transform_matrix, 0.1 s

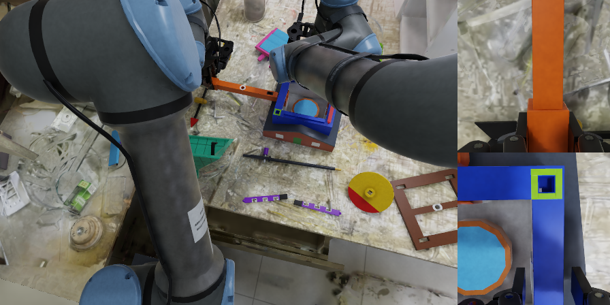R 693 -14 112, 5 8 -100, 100 -8 5, 36. L 645 302 82, -1 -5 -100, -100 8 0, 29. Camera 91 7 885, 36 21 -91, 23 -96 -13
right matrix: 0.081 0.995 0.055 0.693 0.993 -0.085 0.076 -0.014 0.081 0.048 -0.996 0.112; gripper: 0.036
left matrix: -0.084 -0.996 -0.007 0.645 -0.995 0.084 -0.051 0.302 0.051 0.002 -0.999 0.082; gripper: 0.029

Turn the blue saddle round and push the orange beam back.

right matrix: 0.081 0.995 0.057 0.693 0.993 -0.085 0.076 -0.014 0.081 0.051 -0.995 0.112
left matrix: -0.084 -0.996 -0.010 0.644 -0.994 0.084 -0.067 0.299 0.068 0.004 -0.998 0.082; gripper: 0.000
